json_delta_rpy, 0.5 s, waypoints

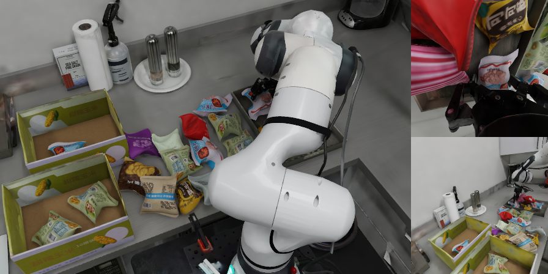R 611 -350 35, 8 31 -95, -9 95 30, 88. Camera -301 267 1103, 59 -25 -76, -40 -92 -1

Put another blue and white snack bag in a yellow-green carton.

{"arm": {"position": {"x": 2.3, "y": -1.9, "z": -4.1}, "rotation": {"roll": -0.6, "pitch": 0.3, "yaw": 0.0}}}
